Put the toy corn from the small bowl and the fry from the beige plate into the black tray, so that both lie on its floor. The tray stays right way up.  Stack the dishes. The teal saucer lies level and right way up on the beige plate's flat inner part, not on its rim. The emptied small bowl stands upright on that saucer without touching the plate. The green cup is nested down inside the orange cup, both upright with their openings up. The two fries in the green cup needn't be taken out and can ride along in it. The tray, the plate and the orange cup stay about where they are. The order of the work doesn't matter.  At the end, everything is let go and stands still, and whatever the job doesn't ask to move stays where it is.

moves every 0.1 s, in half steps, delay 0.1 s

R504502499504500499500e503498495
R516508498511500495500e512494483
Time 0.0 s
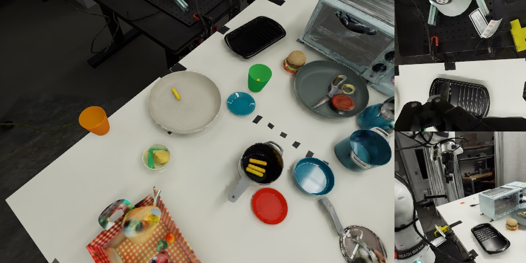C563 R562572488464593501569526567088e478487528

R534518496523498492500e526486463
R555532491537498485500e542480436
R578546483551500479500e565476412
R596560470560504475500e586476390
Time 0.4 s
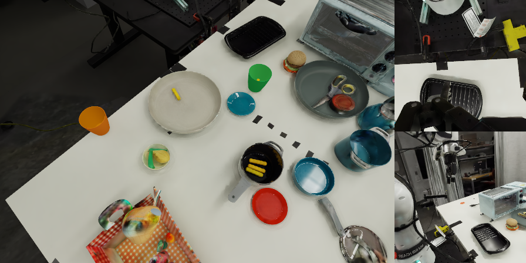C563 R567576486470595512570514570088e482485522

R609576451564510474500e610480376
R613594425561516473500e630490367
R613618396553522473500e648504365
R599642365541528473500e659522368
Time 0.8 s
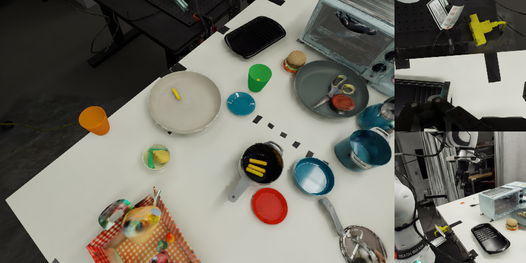C563 R580589477486590541575482564088e495484507

R576664333527532477500e666538379
R547680305512534481500e669556391
R512688279495534487500e669570407
R503634335490522492500e625556440
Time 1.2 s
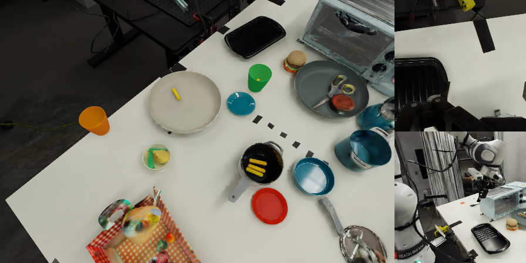C563 R586610455503586551582468548088e512487492

R477626322479520497500e621564456
R454612303467518502500e618570467
R423606270456518505500e621580472
R394588252447514511500e620588479
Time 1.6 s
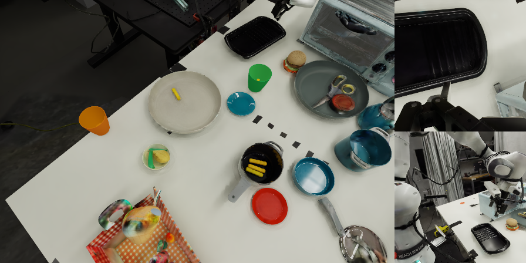C563 R580630427511591541587471540088e529496484

R423558321461506510500e592570488
R424534331460502512500e585568496
R432512340458498514500e579566503
R430496340454496515500e572564507
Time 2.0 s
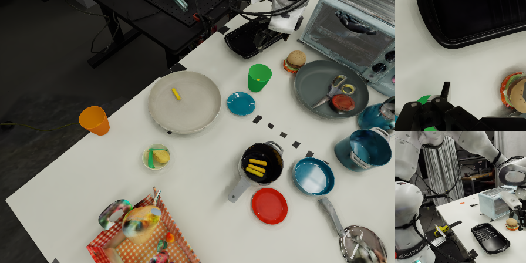C563 R564639399508597521591484539088e541505481

R437486361460496514500e562558508
R457486399470496512500e547546507
R479492439481496507500e532532506
R496496466488496503500
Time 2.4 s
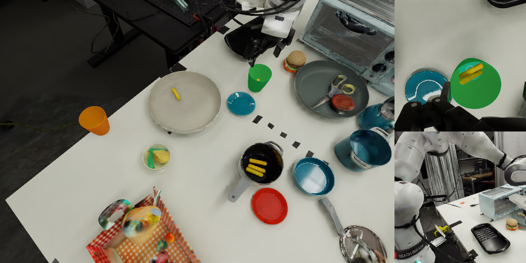C563 R554638381501600504591497541088e549511482

R505498480494496501500
R507498486496496499500
R505496486
R505496488
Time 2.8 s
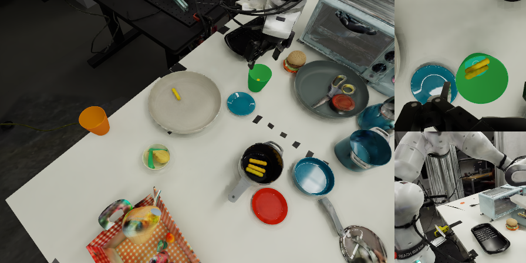C563 R554638379500600501591500542088e551513482

R504496491
R502498493
hold
hold
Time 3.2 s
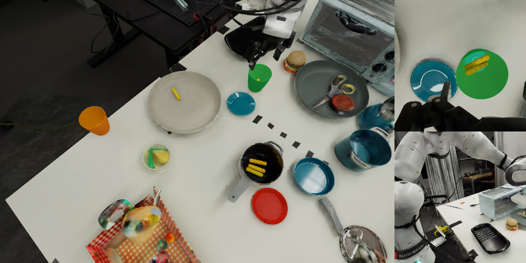C563 R554637378501600500590499543088e551513482

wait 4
R500512502
R499526502
R499540502
R499548504
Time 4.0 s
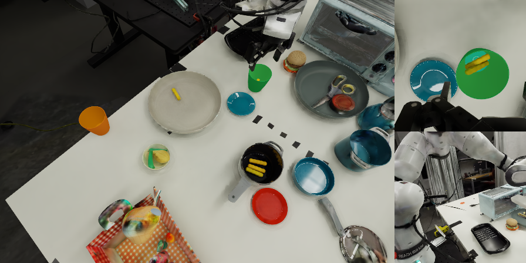C563 R554638378501600500590500543088e552514482

R497542503
R496538501
R498532499
R500524498
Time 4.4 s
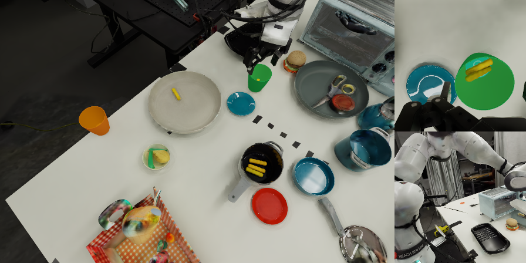C563 R554644378499600499590501543088e554517481

R501522498
R503520497
R503518497
R503518495
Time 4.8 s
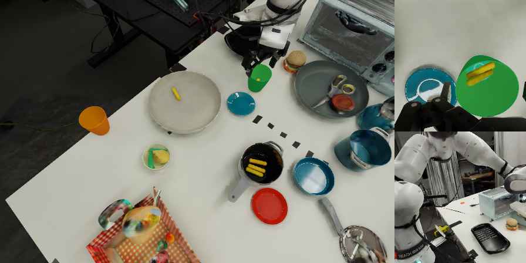C563 R554647379499600499590501543088e554519480

R503518495
R503518495
R503518495
R503514497
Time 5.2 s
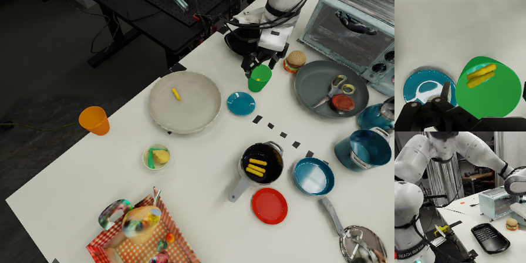C563 R553648378499600499590501543088e555520480

R505512497
R505508497
R505506497
R503506497
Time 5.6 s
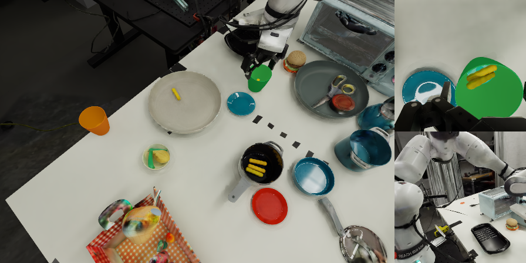C563 R553649378499600499590501543088e555520479

R503506497
R503504497
hold
hold
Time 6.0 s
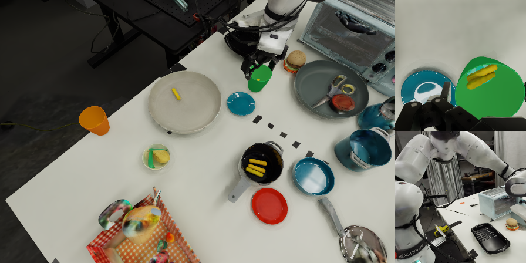C563 R554650378500600500590500543088e555520478

hold
R503498503
R501498504
R501498504
R501496504
R500496502
R500496502
R499498502
R499498502
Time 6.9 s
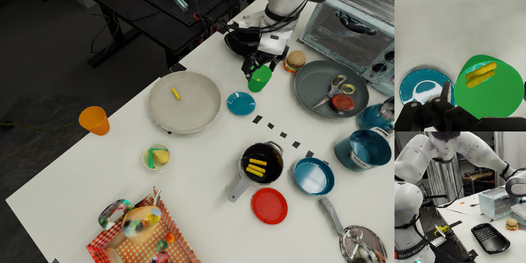C563 R554650378501600500590500543088e554520478

R497500503
R497500503
R497500503
R497500503
R497500503
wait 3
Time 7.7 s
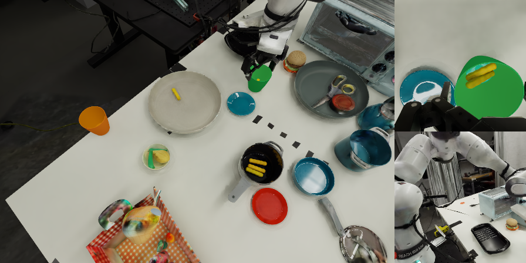C563 R554650378501600500590499543088e554520478

hold
R500500500500500500460
R500500500500500500460
R500500500500500500460
R500500500500500502460
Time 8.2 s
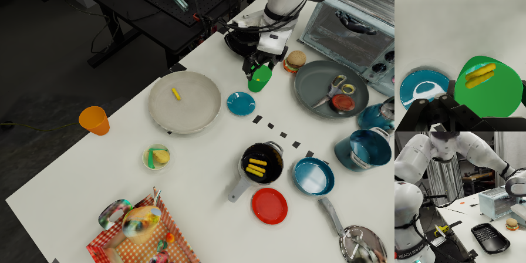C563 R554650378501600500590499543077e554520478

R498500500500500502460
R500500500499500502460
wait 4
R498482500
R498462500
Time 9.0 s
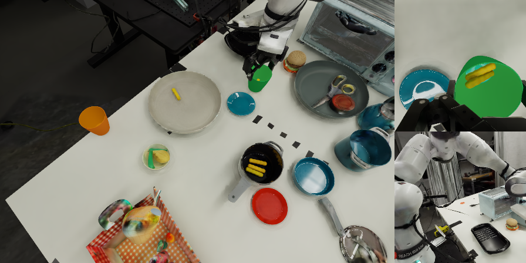C563 R554650378501600500590500543077e554519478

R489422498500504500490
R483386498501510498490
R458368496503518497490
R435364493507524494490
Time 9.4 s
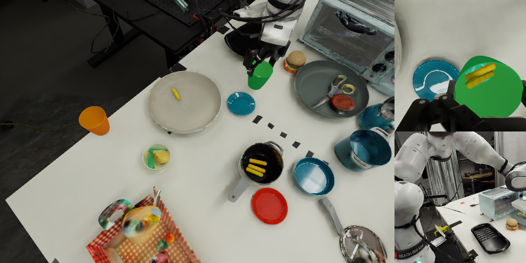C563 R551638375498600497590503543077e552515481

R420396491507524494490
R415426490507522494490
R417450489507522494490
R441470494507516496490
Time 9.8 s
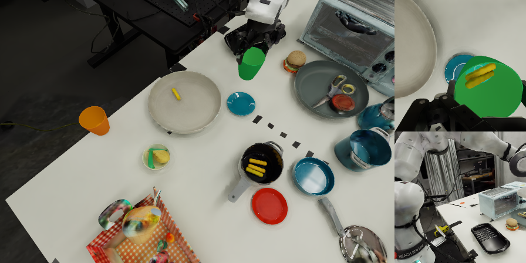C563 R538624371499600497594502534077e546508482

R442480490505516497490
R436482483505516497490
R424484477505516497490
R438484482505514497490
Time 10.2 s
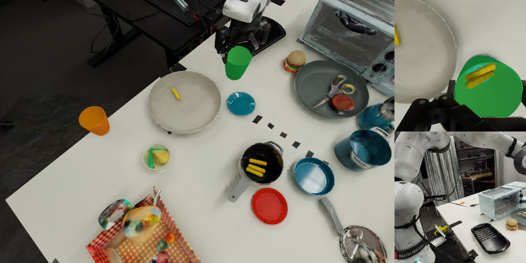C563 R529623369499600497596501528077e543507479

R435484477505512497490
R434486473505512497490
R426486469503512497490
R439488472503508497490
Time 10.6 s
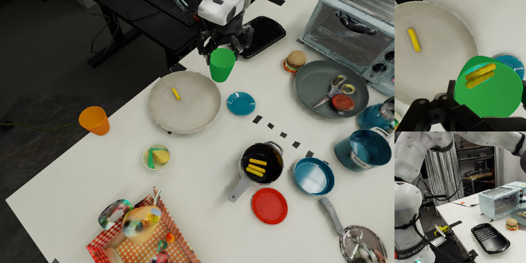C563 R517622367499600498598501520077e541507475

R437490470503508497490
R434492467504508499490
R427494462504510499490
R440496465504508499490
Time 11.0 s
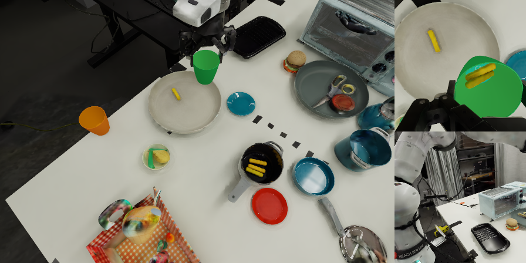C563 R505621364500600498599501514077e538507471

R438500464506508499490
R433500461504510499490
R425502457503510497490
R440502463503508497490
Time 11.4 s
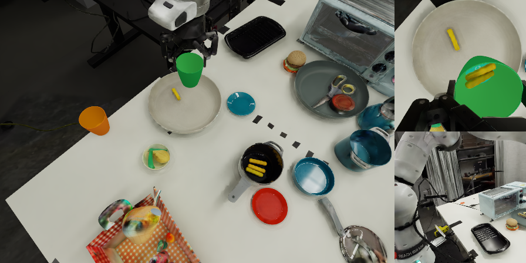C563 R494620360499600498600501508077e535509465

R439502461503508497490
R438502458503510497490
R429502454503510495490
R444504458503508495490
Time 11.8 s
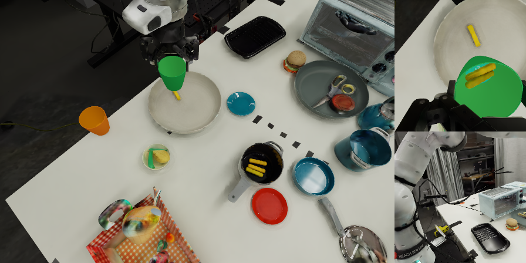C563 R482620357498600499600502503077e531511460

R441506459503510495490
R438506456501510496490
R431508453501512496490
R446508458501510496490
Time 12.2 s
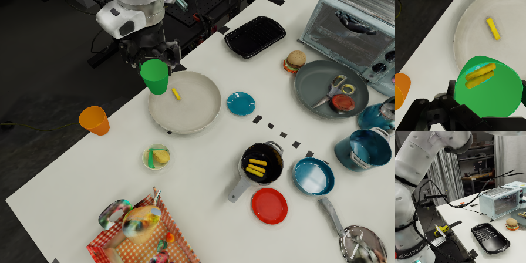C563 R471620353498600499600502497077e527514454

R442508457502510493490
R440508455502510493490
R430508451502512493490
R444510456503510495490
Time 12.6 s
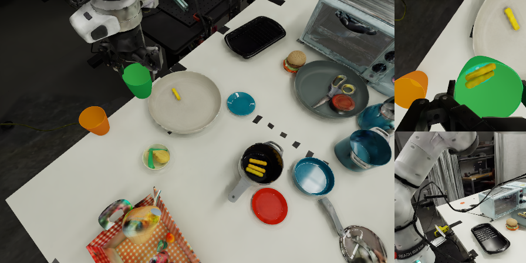C563 R459619350498600499600502491077e522517448

R442512457503510495490
R440514455503512495490
R432514451502514493490
R446514458502512493490
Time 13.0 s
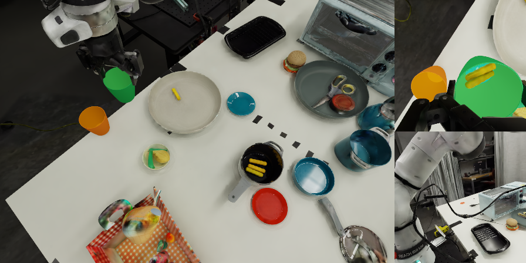C563 R448619346498600499599502486077e516521443

R442516457502514493490
R442518455503514495490
R441518453503514495490
R445520454503512495490
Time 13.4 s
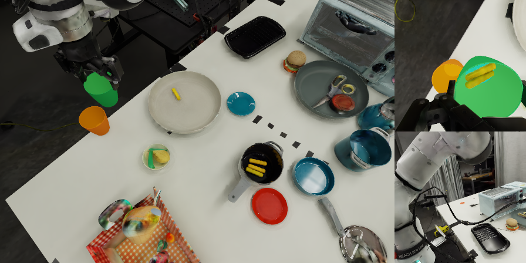C563 R436619343498600499598502481077e508525438

R455522458502510493490
R466524463502510493490
R486522468502508493490
R493524473502506493490
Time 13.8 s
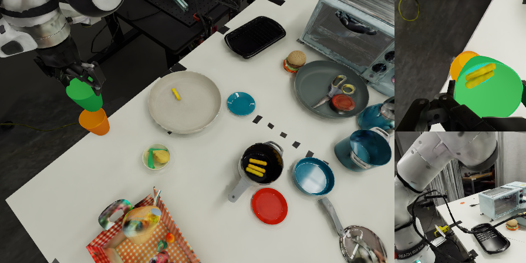C563 R426619339497600498597502477077e501530434

R498522474502504493490
R500524475502504493490
R501522479504504493490
R502526481504504493490
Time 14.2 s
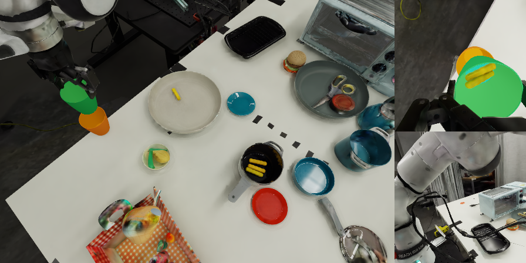C563 R423620337497600498597503476077e498532433

R503528481502502491490
R506528484502502491490
R511530485502502491490
R515530486502502493490
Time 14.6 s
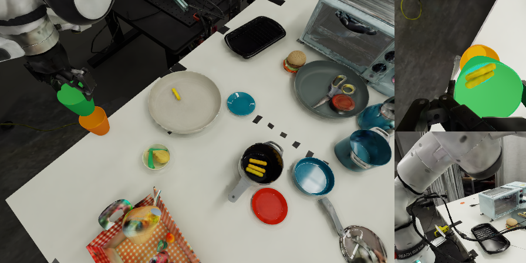C563 R421621337497600498597503475077e496534432

R517528486502502493490
R518526487502502493490
R518522487502502493490
R518520487502502493490
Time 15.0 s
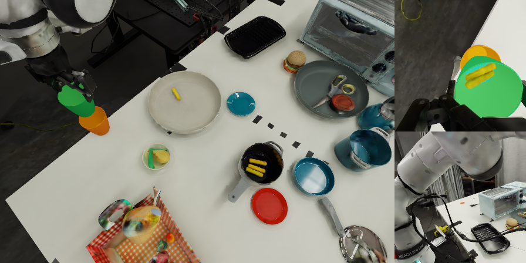C563 R421622337497600499597503475077e496535432

R518520487502502491490
R516520488502502491490
R512518489502502493490
R506514492
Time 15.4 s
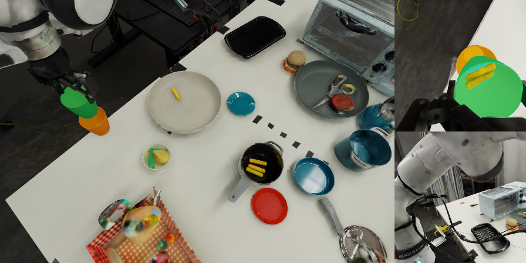C563 R423623336499600499597501475077e495536431

R503506495
hold
R502496500
R500494500
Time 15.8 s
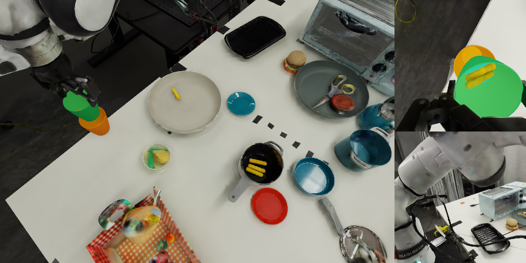C563 R423625335500600500597500475077e494538430

R500496502
R500498502
R501498504
R501498504
R501498504
R501498504
R501498504
R501498504
R501498504
R501498504
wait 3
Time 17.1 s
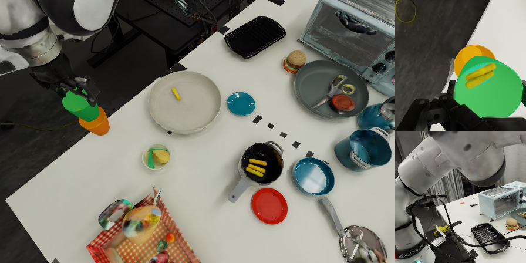C563 R423625335500600500597500474077e493538430

hold
hold
hold
hold
hold
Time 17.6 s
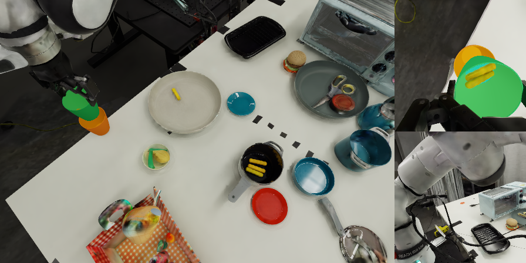C563 R423625335501600500597499474077e494538431

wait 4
R491518498
R485534499
R485556498
R486572495
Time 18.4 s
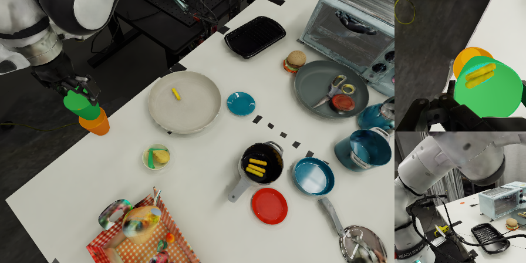C563 R423626336501600501596499474077e494538430

R485566489
R486562487
R486554487
R486542485
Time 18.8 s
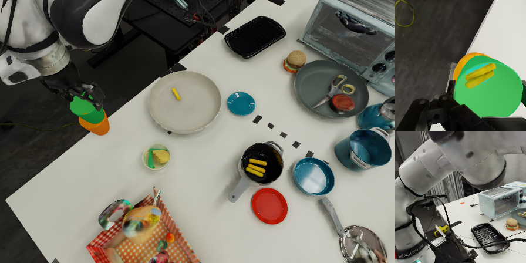C563 R423633337501600502596499473077e494541430

R486540485
R486538485
R486534485
R488534484
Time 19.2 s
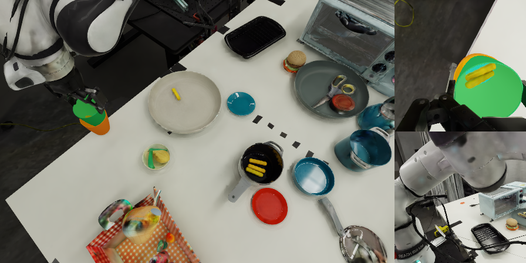C563 R423637337501600502596499473077e494542429

R488534484
R488532484
R486532485
R486530485
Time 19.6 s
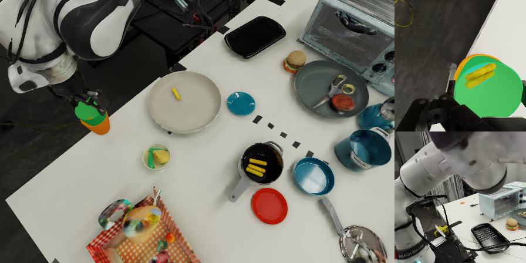C563 R423640337501600502596499473077e494544429

R486528485
R486524485
R488522484
R488522484
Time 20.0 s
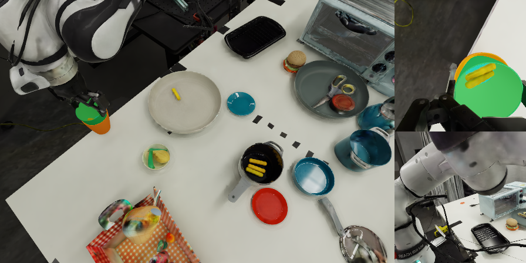C563 R423641337501600501596499473077e493544429

R488522486
R488518486
R491512488
R494502491
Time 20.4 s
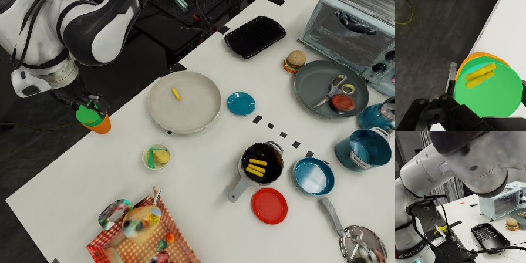C563 R422643336501600500597499474077e493546428

R499500494
hold
hold
hold
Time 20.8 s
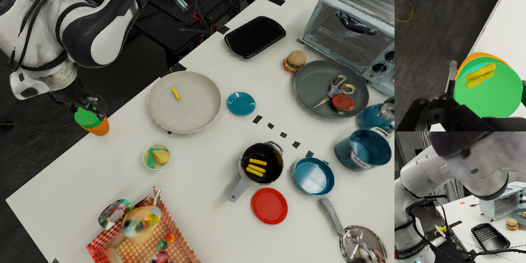C563 R422644335500600500597500475077e492547428

hold
hold
R500500502500502500514
R500500502500502500512
R500500502500502500512
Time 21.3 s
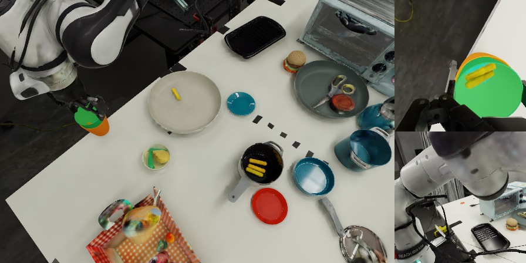C563 R422644335500600500597500475080e492547428

R500498502500500500506
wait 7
R500480502
R500464502
R524444515500496500460
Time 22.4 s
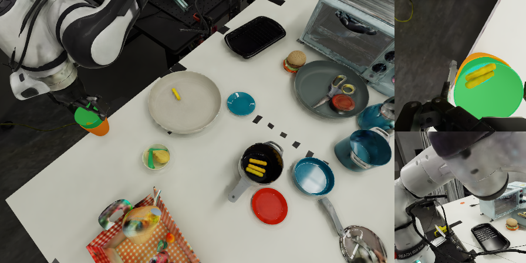C563 R421643335500600500597500475088e492546428

R546432530500492500460
R575444547502482500460
R591460562504476499464
R596478571504470499474
